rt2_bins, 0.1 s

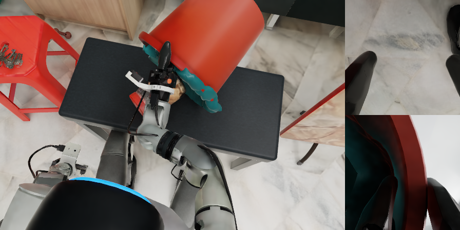R 408 42 319, 97 6 25, -25 20 95, 24. L 89 323 -75, 25 21 -95, 3 -98 -21, 73. Camera 85 -55 845, 29 8 -95, 27 -96 0

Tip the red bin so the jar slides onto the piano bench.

0 135 118 133 131 132 126 255 128 128 128 128 128 128 0
